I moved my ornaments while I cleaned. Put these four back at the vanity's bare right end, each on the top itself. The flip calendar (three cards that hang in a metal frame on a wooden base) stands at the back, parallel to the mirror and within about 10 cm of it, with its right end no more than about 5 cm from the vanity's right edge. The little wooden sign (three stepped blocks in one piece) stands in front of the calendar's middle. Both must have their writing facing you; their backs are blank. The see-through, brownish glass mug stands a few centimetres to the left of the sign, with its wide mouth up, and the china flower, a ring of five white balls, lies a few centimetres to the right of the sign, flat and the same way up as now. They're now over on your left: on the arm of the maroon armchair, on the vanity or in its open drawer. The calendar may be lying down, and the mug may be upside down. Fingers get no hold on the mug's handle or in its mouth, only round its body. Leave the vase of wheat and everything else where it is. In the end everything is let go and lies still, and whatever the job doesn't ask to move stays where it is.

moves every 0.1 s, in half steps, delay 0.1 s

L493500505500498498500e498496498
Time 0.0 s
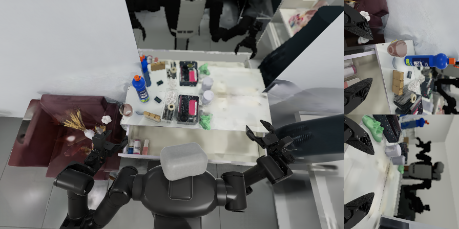C569 R620725329464526590593500537092e586752233 L425726310523559577596501471092e402717196

L468504516497494494500e491482495
L431518531495488489500e483462490
L400544538490482485500e476448487
L371580534482476488500e471436491
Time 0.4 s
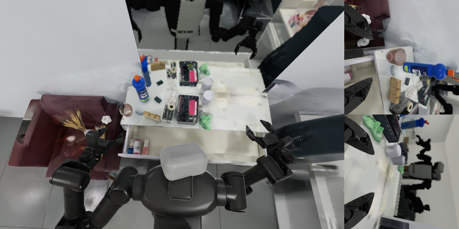C569 R620725329464526590593500537092e586752233 L411729317520559578598495479092e399712195

L349616516475474493500e467428496
L336650490470476502500e468428500
L335670456467480508500e472432503
L352670425465484512500e477438507
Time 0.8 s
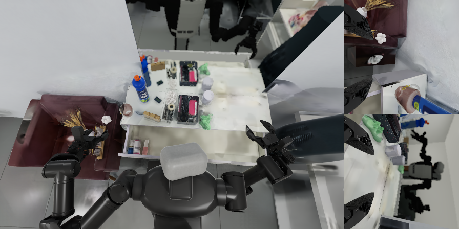C569 R620725329464526590593500537092e586752233 L377755317505572570600495497092e393699195

L374652409465490514500e479448511
L407620411469496514500e483460510
L446572438481498508500e491476507
L482530472492500501500e496490502
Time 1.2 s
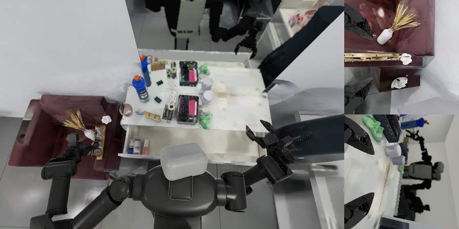C569 R620725329464526590593500537092e586752233 L357778302495584555600505502092e390691196

L497508492
hold
hold
hold
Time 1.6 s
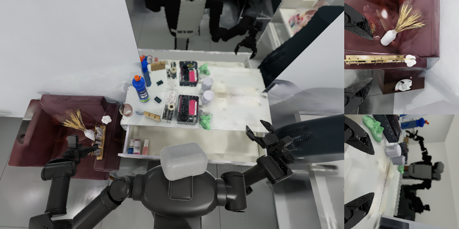C569 R620725329464526590593500537092e586752233 L357779301495584554600505502092e389690197

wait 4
L501510506500498500460
L504520514500498500460
L504524520500498500463
L504524520500498500480
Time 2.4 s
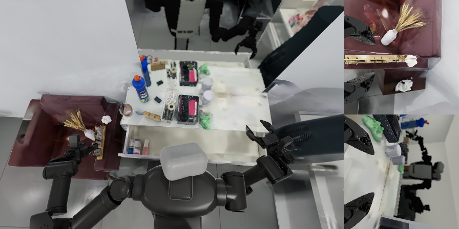C569 R620725329464526590593500537092e586752233 L357783303494584553600505503056e389691198

L504520516502498500494
L502520516
L498522516
L498524520
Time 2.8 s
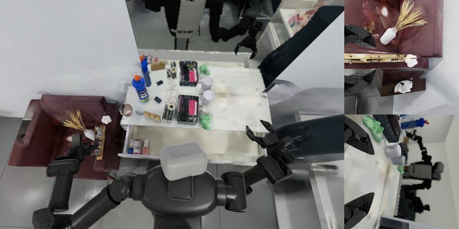C569 R620725329464526590593500537092e586752233 L357787305494584554600505504051e387694201

L498524518
L498522516
L496520517
L496522519
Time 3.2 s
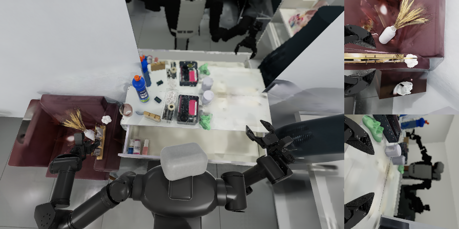C569 R620725329464526590593500537092e586752233 L357792308494584554600504504051e386696205

L498524518
L498524518
L498520516
L497510510500500500460
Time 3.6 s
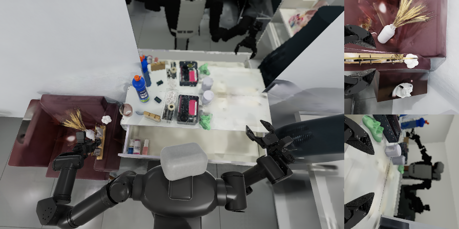C569 R620725329464526590593500537092e586752233 L357797312494584554600505504047e384698209

L499502506500500500460
L498498504500500500460
L500498504500500500477
L500498502500500500490
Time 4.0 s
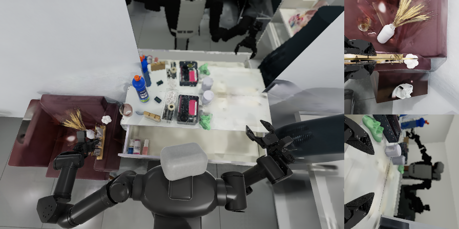C569 R620725329464526590593500537092e586752233 L357797312494584554600504503004e384698210

hold
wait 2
L500470502
L500442502
L499416508502508496497
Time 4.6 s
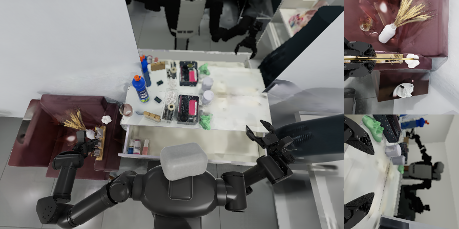C569 R620725329464526590593500537092e586752233 L357791311496585552600503502004e383695209

L503408508499514488497
L506410503496520484497
L513414505494526481497
L520418498492528481497
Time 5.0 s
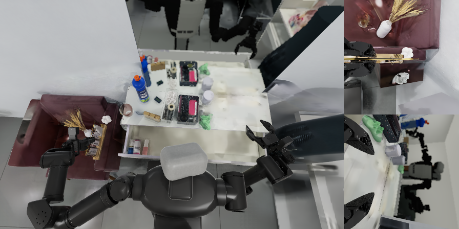C569 R620725329464526590593500537092e586752233 L361776311514587548599491489004e382689210

L528418497494526481497
L544416495493526479497
L551414492491526479497
L561414489492526481497
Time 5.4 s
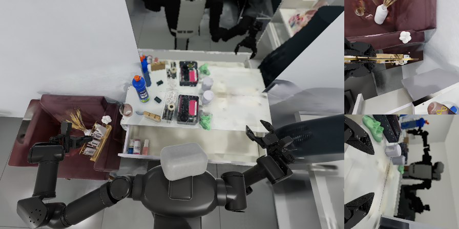C569 R620725329464526590593500537092e586752233 L371758308538585536591472470004e380681214

L567416488494526481497
L575418485494526481497
L577420485494524483497
L581424484494522483497
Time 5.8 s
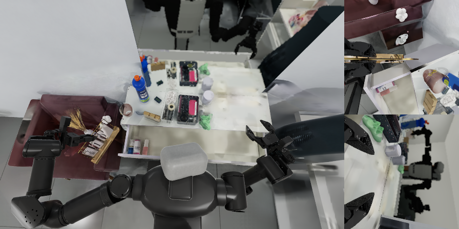C569 R620725329464526590593500537092e586752233 L386742304555580523580458457004e379676216

L582426482494522483497
L586428479494522485497
L586430479494522485497
L588430479494522485497
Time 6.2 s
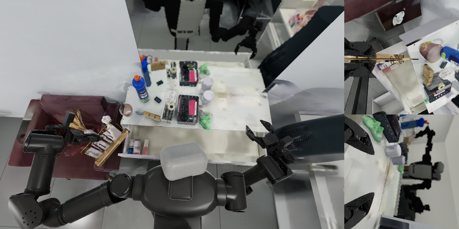C569 R620725329464526590593500537092e586752233 L401729300565575512569448449004e379674218

L588432479494520485497
L555458489499512490497
L518486498
hold
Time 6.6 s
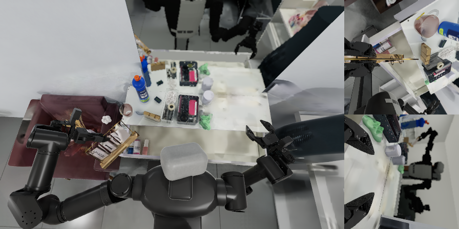C569 R620725329464526590593500537092e586752233 L412721297570571505561443445004e379673219

L502496500
L502496500
L504496500
L504496500
L502498500
hold
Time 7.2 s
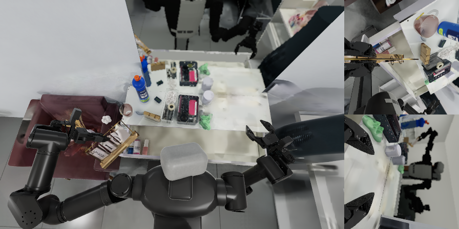C569 R620725329464526590593500537092e586752233 L413721297571570505560443445004e378673220

hold
L504502503e498502504
L520508514504508500497e496506517
L542518529508516499497e490514535
L570526542510524497497e486520554
L593528553514530496497e487522572
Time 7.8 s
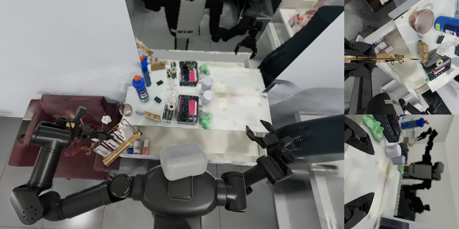C569 R620725329464526590593500537092e586752233 L420724303572570502554445436004e377675227

L618528558517534494497e490522586
L640524560521538493497e494520599
L662518553523540493497e502514613
L678510543525540493497e513504621
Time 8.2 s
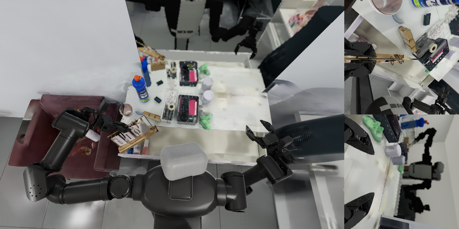C569 R620725329464526590593500537092e586752233 L448728316574567494534455417004e377678245

L690504525523540493497e524494628
L696500506524540495497e536482633
L694500487522538497497e550468629
L683504466520532500497e561454622
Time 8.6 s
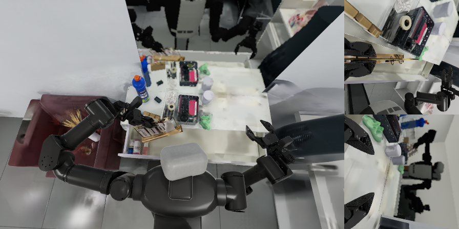C569 R620725329464526590593500537092e586752233 L487728319574565486508470405004e383675270

L665514452518528502497e572444608
L644524442515524506497e582436597
L620536439514516512498e591430584
L594546442514512516497e593426567
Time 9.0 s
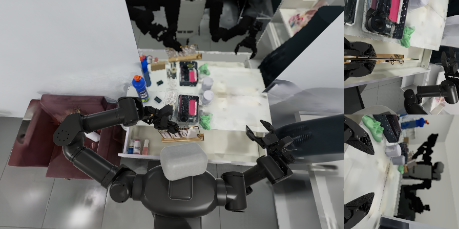C569 R620725329464526590593500537092e586752233 L521733307569570483494482402004e401661291

L566554450514508518497e593426551
L542560463515502520497e591430535
L521562475515498520497e586436524
L505560487517496520497e578444515
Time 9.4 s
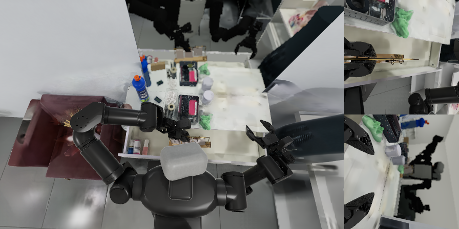C569 R620725329464526590593500537092e586752233 L529742301560579489495490401004e416650299

L494552497517494520497e567452508
L488542501512494517497e557462503
L489530505510496513497e542472499
L491520507507498507497e524484499
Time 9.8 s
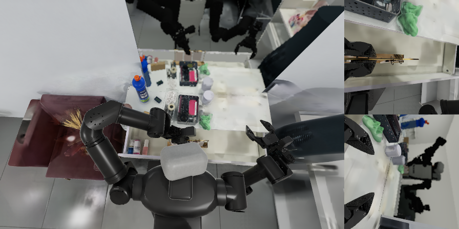C569 R620725329464526590593500537092e586752233 L527751300551586498500498400004e428642300

L497508506e510494499
L497502506
L498500504
hold
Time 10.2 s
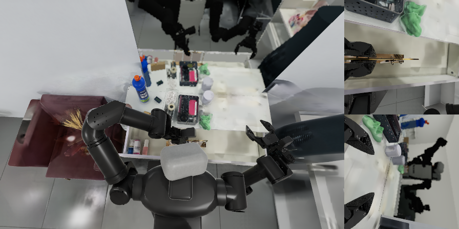C569 R620725329464526590593500537092e586752233 L527752300550587499500499400004e430641300

L500502504
L501500506
L500500504
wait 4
L500512502
L500524502
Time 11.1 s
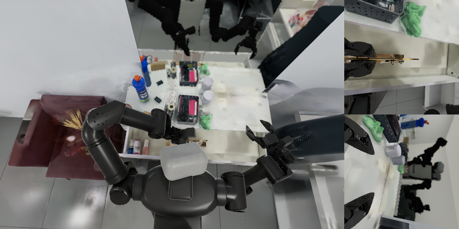C569 R620725329464526590593500537092e586752233 L527752301550586500500500400004e430641301

L500534498
L499532494
L500526496
L500520496
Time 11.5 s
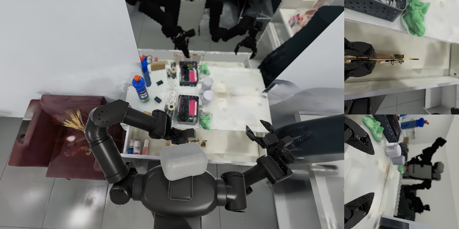C569 R620725329464526590593500537092e586752233 L527758301550586500500500400004e431644303

L500514498
L500510496
L500506498500498500527
L500504498500500500528
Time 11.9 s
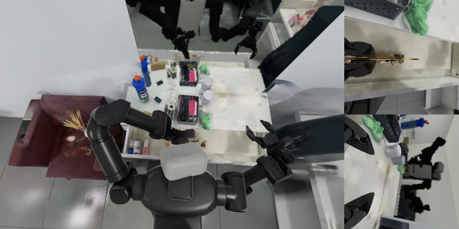C569 R620725329464526590593500537092e586752233 L527760302550586501501501400007e432646304

L497504494498500502522
L497504492498500502509
L497504494
L498504496
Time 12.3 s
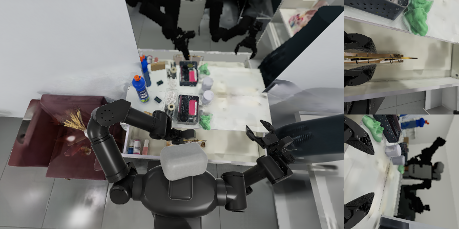C569 R620725329464526590593500537092e586752233 L527760301550586501501500400030e432646304

L498502496
hold
L490480499
L480460500
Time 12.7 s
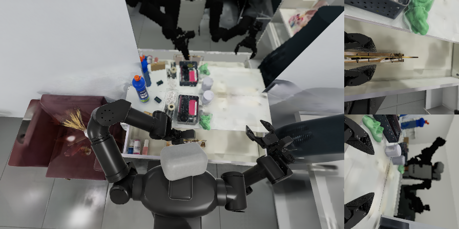C569 R620725329464526590593500537092e586752233 L526758301549587500501500400030e429643301

L472434503
L466420504
L465412506504500498540
L465410506503500496540
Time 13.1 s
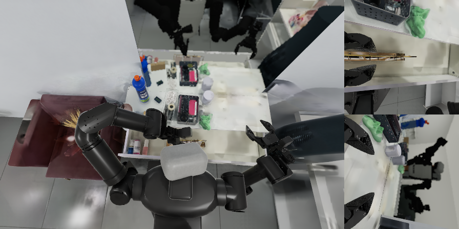C569 R620725329464526590593500537092e586752233 L519745301550587500500499400039e422638295

L480446504502500496540
L497480506502500498535
L498498500500500500524
L498498500500500500514
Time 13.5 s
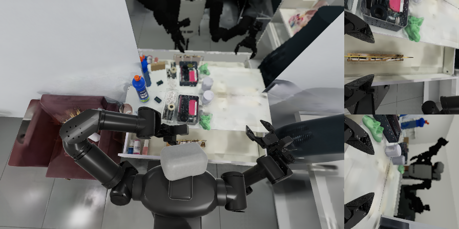C569 R620725329464526590593500537092e586752233 L517738301551586500500500400087e416635288

L498498500500500500505
L500500500
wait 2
L486498520502494502500e493498493
L450490573509480505500e473496475
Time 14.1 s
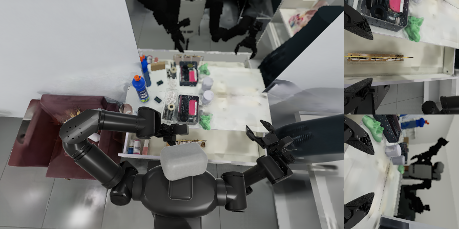C569 R620725329464526590593500537092e586752233 L514738304550587503503501400092e412634285

L396474638515460510500e446498452
L340458679518444512500e425504431
L292446680515432508500e411518414
L260448650509426505500e406534407
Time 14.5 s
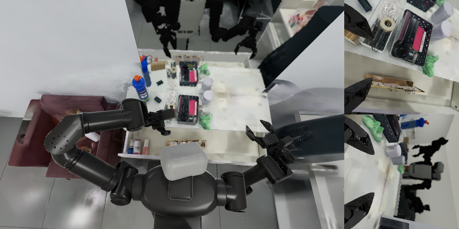C569 R620725329464526590593500537092e586752233 L485731333538589526536512407092e402637275

L249462607502426500500e410554408
L264484561495432493500e419568417
L299508518489440489500e433576432
L348526492484454488500e452574451
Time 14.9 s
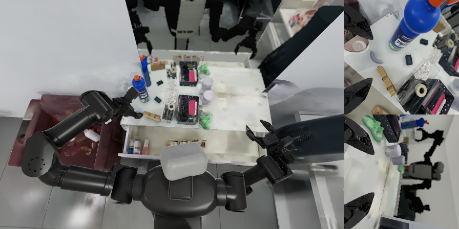C569 R620725329464526590593500537092e586752233 L437728347523590538575509434092e387647260

L400530486486468488500e466562470
L446522488491480491500e482540482
L479508496498492496500e493516493
L496500500
